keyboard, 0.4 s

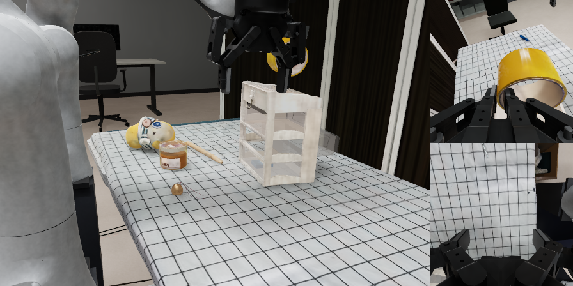R 60 75 522, -4 100 1, -94 -4 -33, 85. L 213 34 927, 28 57 -78, -96 20 -20, 9. Camera 372, 0 29 96, 100 -1 0

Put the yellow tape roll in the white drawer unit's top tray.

L> a1 f1 x9
